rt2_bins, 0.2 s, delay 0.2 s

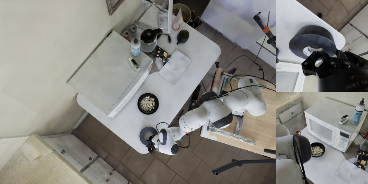R 507 519 42, 47 12 -87, -22 97 2, 44. Camera 644 405 1620, 5 -17 -99, -95 -32 1

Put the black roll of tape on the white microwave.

0 138 120 150 128 127 129 241
